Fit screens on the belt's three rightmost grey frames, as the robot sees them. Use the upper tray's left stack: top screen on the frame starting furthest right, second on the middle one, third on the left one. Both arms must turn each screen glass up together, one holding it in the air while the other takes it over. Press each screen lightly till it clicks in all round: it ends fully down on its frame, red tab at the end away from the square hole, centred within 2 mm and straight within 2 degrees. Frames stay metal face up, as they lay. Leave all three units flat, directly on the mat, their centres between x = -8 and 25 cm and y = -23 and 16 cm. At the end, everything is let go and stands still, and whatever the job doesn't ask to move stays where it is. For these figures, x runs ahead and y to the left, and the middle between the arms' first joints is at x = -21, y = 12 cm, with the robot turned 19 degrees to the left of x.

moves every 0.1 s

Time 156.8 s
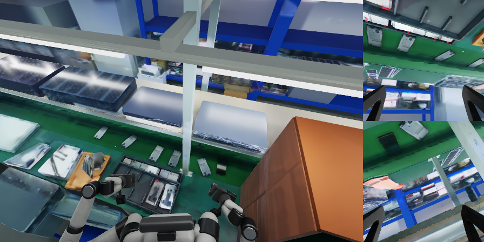C548 R550727333498563578412462528089e551742227 L419729346496583556400499494089e383724259

R491489505499498497500 L497508506502498494500
R482479509497496494500 L495516512503496489500
R479477509497495492500e538448494 L494518512503495489500
R479478508497494491500e534438494 L496516512504495489500
R479478508496495492500 L495517514504495487500
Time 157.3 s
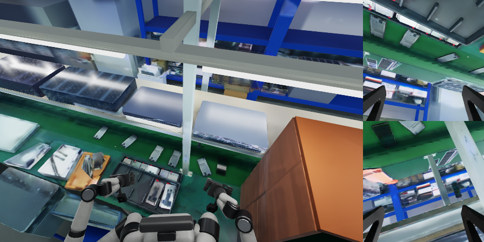C548 R542716337500564577407472524089e566721227 L417737351507579560402517488089e386731254

R480480507496495493500 L495516512503496488500
R478480506496495492500 L495515513504496488500e511526498
R477477507496495492500e516436512 L496517516505495487500e514530499
R481481505496496493500e510446512 L496512514505495489500
R483489503495500490500 L496513516506495487500
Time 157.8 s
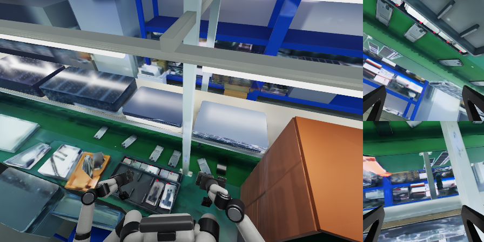C548 R532703340505566575403486519089e575693233 L414746358518572567410539483089e392743252

R485490502495504487500 L497520520506494484500
R484485501496505484500 L496523522506493482500
R485488499495505484500 L496522522506493482500
R485488497495505484500 L496520523503492483500e515521506
R485488496495505485500 L494519523501490485500e512518509
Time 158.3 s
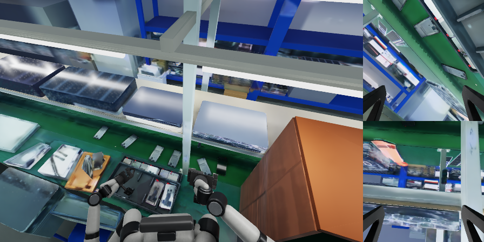C548 R525695340530565570405512529089e574671243 L413759368530559575429566477089e399753253

R485494495495505485500 L495516523496488488500
R486500495495505485500 L497516522492488489500
R492515501495505487500e480469518 L500516522490488490500
R498527507495504489500e478473517 L502515522489488490500
R502531511496503494500 L503512520490489491500
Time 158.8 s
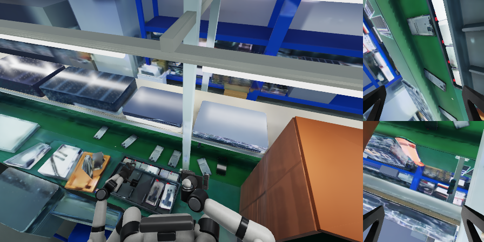C548 R521700340549560563413535535089e567656253 L413768379527564572452574453089e399756258

R502530514497501499500 L503510519492490492500
R505532510495501501500 L502508516494492494500
R505532510495501501500 L503507515493492494500
R505534512495501501500e488487519 L504507517492491493500
R506533510494501501500e487487519 L505506516493492494500e505506517
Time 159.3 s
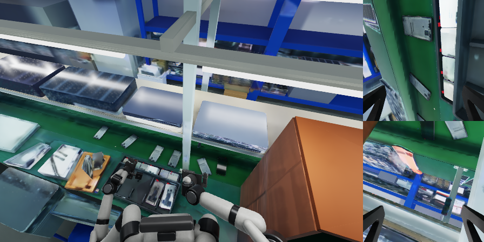C548 R523714346549564559413536534089e563651261 L416772386526569568468572438089e398756265

R506529512496502501500 L504506516493491494500e507507517
R506530515497502501500 L505508517493490493500
R508534511495502501500 L504508515494492494500
R507532511495501501500 L504508515493492494500
R508533513495501501500 L505510515492490493500
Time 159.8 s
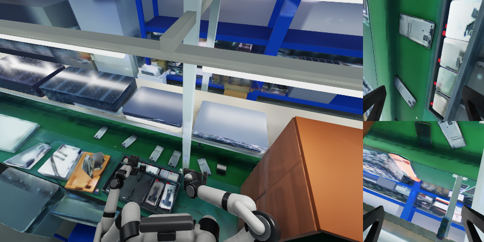C548 R526729354549568554413536534089e558647275 L420777394526575561490565425089e401759274

R508532511495501501500 L505507514494491493500
R507532511495501501500 L504508514494491493500
R508533514495502501500 L505511515492491493500
R509532512495502501500e505511536 L506510514493492494500
R507533511495500502500e510515533 L504508514494491494500
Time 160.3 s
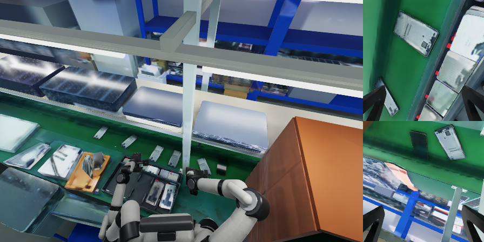C548 R529744361549572549413538532089e557649292 L424782401527578556510556418089e405762283

R508534513494500503500 L505510514493490493500
R508529515495500503500 L505511512494491494500
R506530514495496504500 L505509512495490495500
R506532515495493505500e515521519 L505511512495488494500
R508530513495494505500e517522516 L506510511496489494500
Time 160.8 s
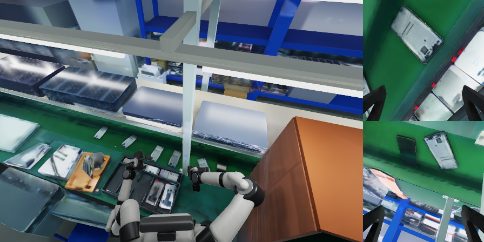C548 R532758371541578547409534523089e560656304 L427788407527580553531545416089e411764290

R509532511494495506500 L505510511496489495500
R509533514494493506500 L505511512495488495500
R508529515495494505500 L505509512496489495500
R506529513494493505500e511522515 L505509512497488494500
R505531516494492506500e511525516 L505510512496487494500
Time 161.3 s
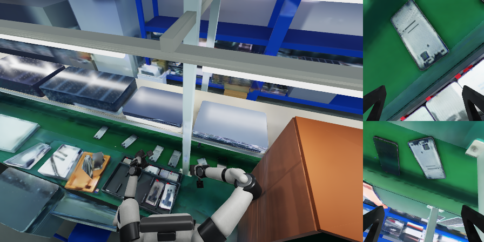C548 R534771380527585545404526508089e563665311 L430794412525581552552534422089e418765297

R511531512494495505500 L506511511496489495500
R514532510494495504500 L505509512497489495500
R507532514494492506500 L505510512496488495500
R506529515495493505500 L507511510496490495500
R507529514495493505500 L507510511496489495500
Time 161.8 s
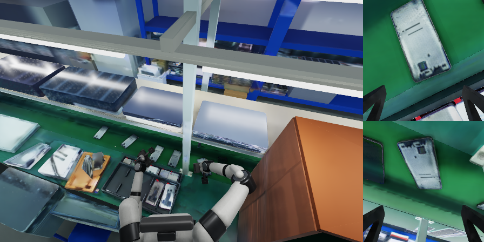C548 R539785389515590540402518495089e563675319 L433799417524583551570522432089e427765304

R505532515494492506500 L505511511496487494500
R507529514495493505500 L506510510496489495500
R506530512494493505500 L505510510496489495500
R505531513494493505500 L502510511496488495500
R505529513495494505500 L503509510496489495500
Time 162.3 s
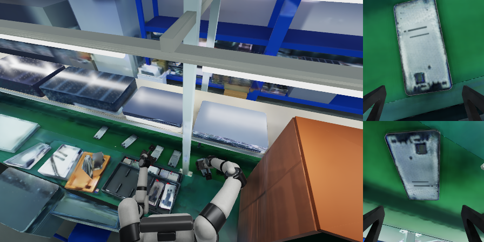C548 R543798399502594535402509481089e560686328 L436806422523584550584509446089e435763311

R501520503496496503500 L502505507498494497500
R501517502496497503500 L500503506499495498500
R501516505496496503500 L499505505498494498500
R504515506497497502500 L501506504497494498500
R501515501497498502500 L501504504498495498500
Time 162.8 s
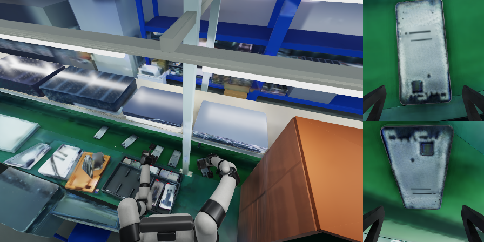C548 R544804403496595530403504474089e556694333 L438808425523584549588503453089e440761316

R500513501497498502500 L500503503499496498500
R500510501498498502500 L499503502499496499500
R500509500 L499504501499497499500
R500509499498499501500 L498503501499497499500
R501508500 L497502502499497500500
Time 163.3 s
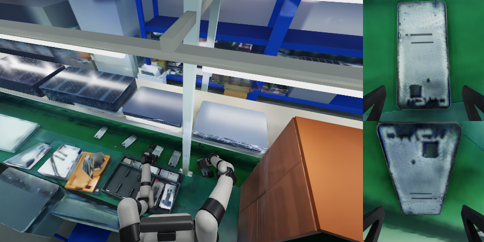C548 R544807405493596528404502471089e553699334 L438809426523584549590500457089e442760317

R501508501498499501500 L498502502499497500500
R500508499 L499502501
R499506497e504507499 L498502500
R499504497e505505498 L497502500
R503504495 L496501500
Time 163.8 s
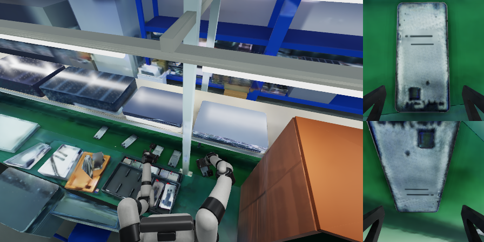C548 R542807407490595528405499470089e553701335 L439810427523584549591500459089e443759318

R507506493 L496501500
R505505494 L497501500
R503504496 L497501499
R502502498 L498500499
hold
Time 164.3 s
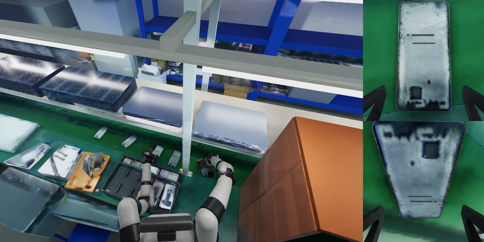C548 R544809406491596527404500470089e553702335 L438810427522584549591500459089e443759319

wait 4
R500502500 L501502501
R501504500 L501503502
R500505501 L500504502
R500505503 L502503503499500499500
R497504504501501501500 L503503504
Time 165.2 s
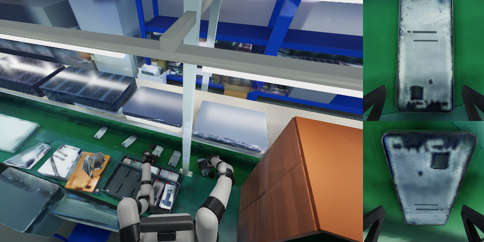C548 R546812405493596526404501471089e553703335 L438812427522585548592499460089e443758319

R494504503 L502502504
R496504503 L503503504
R497504504 L502504503
R496503505 L503503503
R495503504 L502503503
